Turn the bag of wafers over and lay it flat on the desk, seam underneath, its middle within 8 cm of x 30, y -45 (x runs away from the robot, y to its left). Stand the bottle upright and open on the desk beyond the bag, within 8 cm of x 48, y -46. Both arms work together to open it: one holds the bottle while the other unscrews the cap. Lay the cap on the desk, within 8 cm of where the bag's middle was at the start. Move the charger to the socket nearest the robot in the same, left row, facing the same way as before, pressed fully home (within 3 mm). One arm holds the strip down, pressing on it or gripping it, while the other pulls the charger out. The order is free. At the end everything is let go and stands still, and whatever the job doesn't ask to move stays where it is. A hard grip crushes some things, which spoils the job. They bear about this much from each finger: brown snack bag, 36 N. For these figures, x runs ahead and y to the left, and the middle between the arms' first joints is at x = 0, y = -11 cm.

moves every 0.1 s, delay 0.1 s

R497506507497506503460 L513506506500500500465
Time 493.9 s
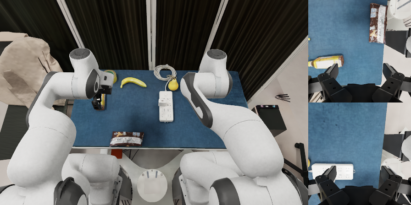C560 R558708367500600496502496400085e561619252 L436704367499600501499501400085e436621248

R494512514494513506460 L525511512500501500465
R494513515494513507460 L527512512500500500465
R493518521492516508460 L535519515498500499480
R493522526490519509460 L540523517497499499495
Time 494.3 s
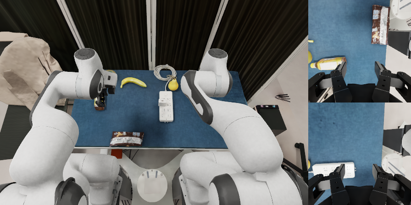C560 R556710369495600493493493401045e561618257 L442704369498600504497503400050e436620249

R494520524491517508460 L533522516497499498500
R493521526491518509466 L536523518497499498500
R492522528490519509482 L539523520497499498500
R493518523492516508495 L533518518497499498500
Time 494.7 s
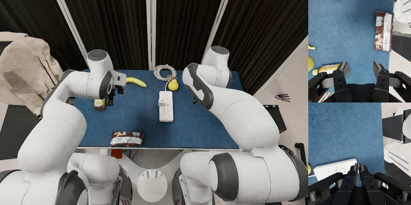C560 R554715374485598487477484404001e561614268 L450709373498600504497504400050e436617255

R493519525491518508500 L537519520496499498500
R492521526491520509500 L541520521496499498500
R494517523492517508500 L535518519497499498500
R494520525491517508499 L538521520497499498500
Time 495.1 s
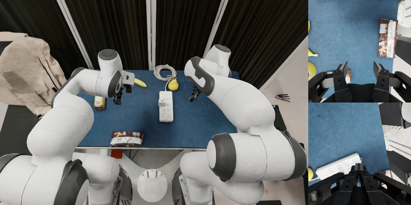C560 R552719379475595484464475410001e561612278 L459713377498600504496503400050e437615263

R493521526491519509499 L541522521496499498500
R493518523492516507499 L535519518496499498500
R494520524491517508499 L539521519496499498500
R493521526490519508499 L542522521497499498500
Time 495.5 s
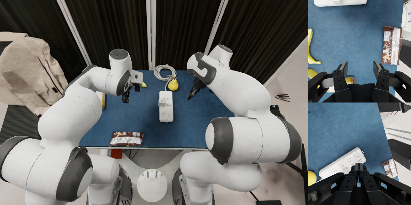C560 R550723384466592482454467417001e562612287 L467716381498600503495503400050e438613270

R494518523492516507499 L535520518497499498500
R494520525491518508499 L539522519497499498500
R493522526491519509499 L541523520497499498500
R494519523492516507499 L534520517497499499500
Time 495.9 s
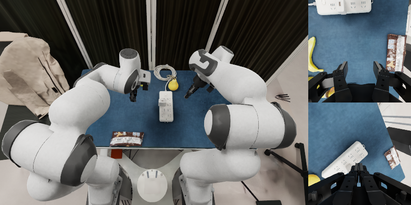C560 R547727389455587481444456430001e562613297 L478721386499600503495503400050e440612280

R495521524491517507499 L537522519497499499500
R493522526491519508499 L539523521
R494518523492516507499 L533520519
R495521524492517508499 L535522521498500501500
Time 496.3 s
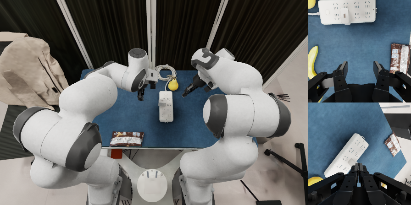C560 R545732395445582483437447443001e563614306 L487725390500600502495502400050e443612289

R494522526491519508499 L538524522
R495519523492517507499 L531521519
R494522524491517507499 L535523520498501501500
R492524525490519508499 L538525522
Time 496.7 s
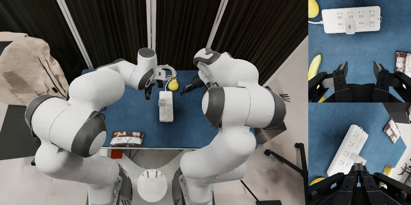C560 R543735399438577487434439455001e564616312 L495728394500600502495502400050e445614298

R494521521492516507499 L531522520
R491528520491517508499 L534527519
R487534519490520509499 L535533518
R490528515492516507499 L527528514
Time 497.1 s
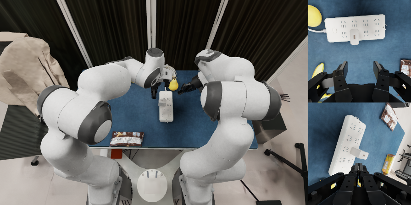C560 R540741405429570493434430473001e564619320 L505733398500600501494501400050e447616308

R487534512491516506499 L527533512
R484535510492515506499 L524534510
R482535509492515506499 L522534509
R487528506494511504499 L517527507
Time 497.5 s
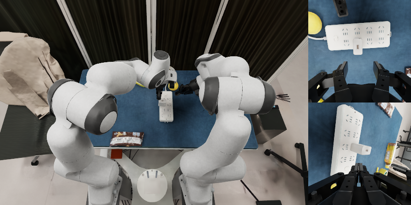C560 R536749407424565499436424487001e564622326 L511740400500600501494501400050e450619315

R489526503494510504499 L515525506
R490522503495509504499 L512522506
R491519503495509503499 L511521506500500500500
R491519502496508503499 L510520506
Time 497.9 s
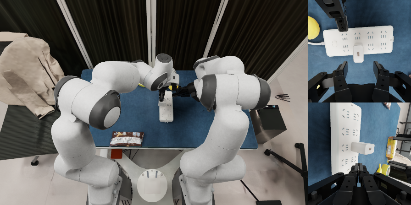C560 R533755408421562503438421496001e564625331 L514745400500600500493500400050e451622319

R492518502496507502499 L509520506
R493517501496507502499 L509519506
R494516500497506502499 L509518505
R494516500497506502499 L509518505
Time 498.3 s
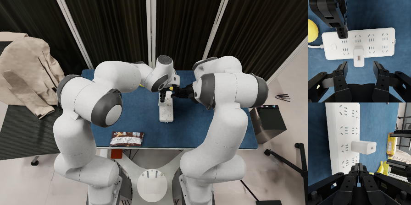C560 R531758408420560505440420500001e564627333 L515748400501600500493500400050e452623321

R494515500497506502499 L508517505
R495513500498504501499 L506515505
R497511499498503501499 L505513506
R498508500 L503511506
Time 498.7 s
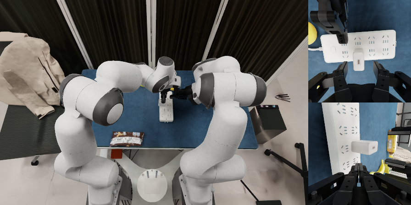C560 R530760408419559507441419504001e564628334 L517750400501600500493500400050e453624323

R499507500 L503510506
R499506500 L503510506
R499506500 L502510505
R499506500 L503509505
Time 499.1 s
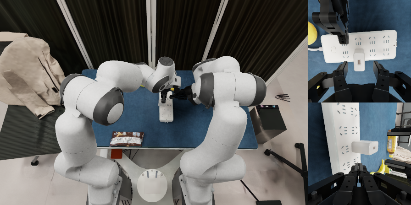C560 R530760409419559507442419505001e564628335 L517750401501600500493500400050e453624323

R499505499 L503507503
R500504500 L502504502
R500501500
L499498500
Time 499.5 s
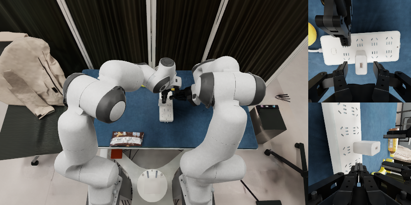C560 R529762408419559507442419507001e564629336 L518753402500600500493500400050e454626326

L499497500
L498497499
L498497499
L498497498
L498497498
L498497498
L498497498
L498497498
L498497498
L498498498
L498498498
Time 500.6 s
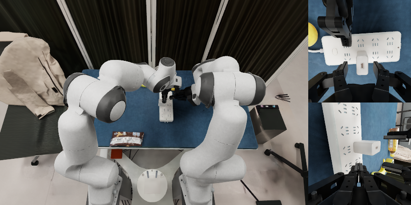C560 R530762409419559507442419506001e564629336 L518753402500600500494500400050e454626326

L498499497
L498500497
L498501497
L498501497
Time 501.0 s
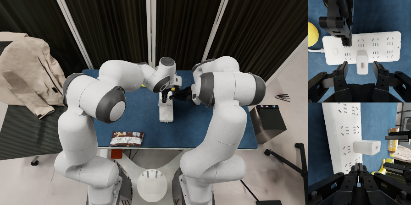C560 R530762409419559507442419506001e564629336 L518752402500600500493500400050e454626325

L498501498
hold
hold
hold
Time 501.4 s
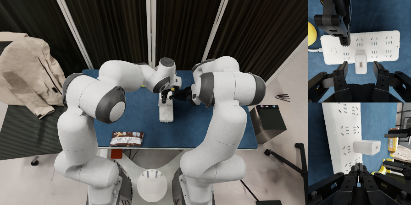C560 R529762409419558508442419506001e564629336 L517753401500600500493500400050e454625325

hold
R496503499 L500509500
R492507499 L500517500
R490510499 L500522500
R492510498 L502521502
R493513497 L505522503
R494514497 L507523504
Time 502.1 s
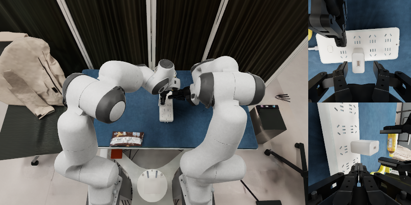C560 R527762409419558508442419505001e564629336 L515755400499600500493499400050e454626326

R494515497 L508523505
R494516497 L508523505
R493517497 L508523505
R493518497 L508522506
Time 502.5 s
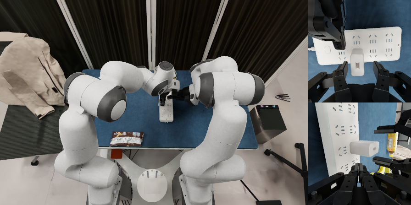C560 R526762409419558508442418505001e564629336 L515758400499600500493499400050e454627327

R493518497 L508522505
R495517498 L508519505
R496515498 L508516506
R497514499 L508513506
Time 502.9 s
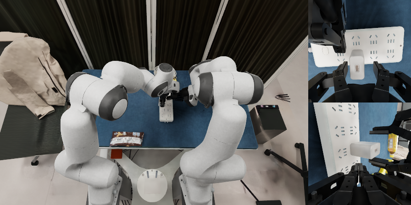C560 R525764408419558508442418505001e563629337 L515761400499600499493499400050e455628328

R498513499 L507511506
R498513499 L508511506
R498513499 L508511506
R498512499 L507510505
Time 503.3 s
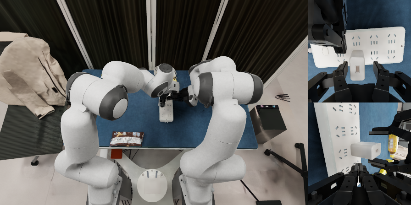C560 R525765408419558508442419506001e563630337 L516762400499600500493500400050e455628329

R499509500 L506508505
R500505502 L504504505
R501500504 L503500505
R502498505 L502498504
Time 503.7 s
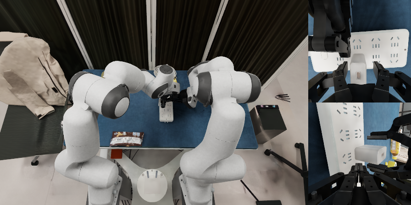C560 R524768407419559507442419506001e563631339 L517765401500600500493500400050e456630331

R502497503 L500497501
R501498501 L499498499
R500498499 L498499498
R499499498 L498499497
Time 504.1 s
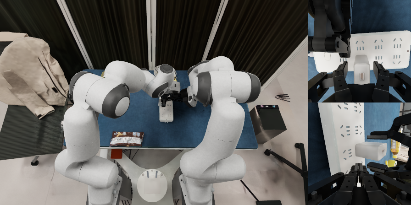C560 R524768408420559508441419506001e563631339 L518765402501600500494500400050e456630331

R499499498 L498499497
R499499498 L498499497
R499499498 L498499498
R500499498 L498499498
R500499498 L498499498
R500499498 L499499498
R500499498 L499498499
R500499498 L499498499
L499498499
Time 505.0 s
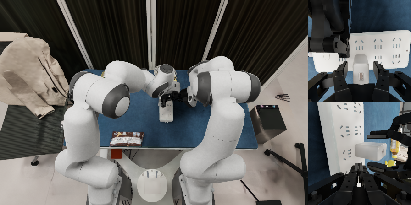C560 R524767408419559508442419506001e563631339 L518765401500600500493500400050e456630331

L499498499
L499498499
L499498499
R500503499 L499498499500499500460
R500507500 L499498499500499500460
R500511500 L499498499500499500460
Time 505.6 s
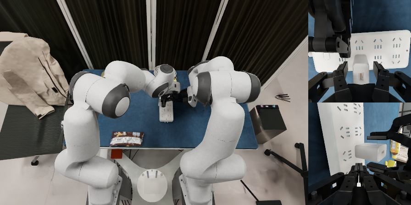C560 R524768408419559507442419506001e563631339 L517765401500600500494500400035e456630331

R500515501 L499499499500500500465
R502522501 L500499499500500500473
R503526501 L500499499500500500473
R503528501 L500499499500500500473
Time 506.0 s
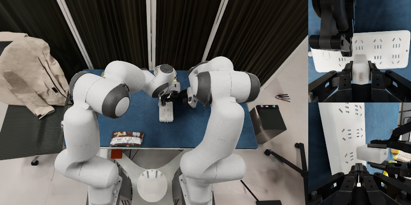C560 R524769407419558507443418507001e563632340 L517764401500600500494500400027e456630331

R504533500
R505537499
R506540499
R506542498500500497499
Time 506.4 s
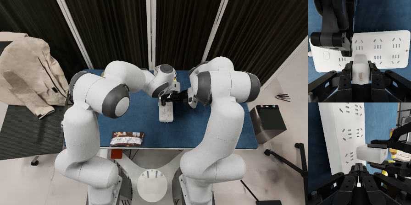C560 R524769407418556508444417507001e563632340 L517764401500600500494500400027e456630331

R507545498500500496499
R507548497500499495499
R508551497500499495499
R508552497500499494499
